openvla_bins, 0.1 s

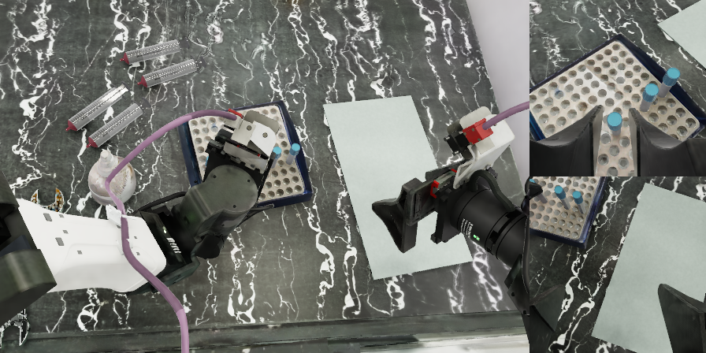R 187 17 617, -52 -49 70, 84 -42 33, 91. L -23 -34 700, 33 -69 64, 91 41 -3, 27. Camera 703, 14 -40 -90

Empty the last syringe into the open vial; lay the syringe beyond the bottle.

128 128 128 128 128 128 254 129 125 122 130 131 128 77
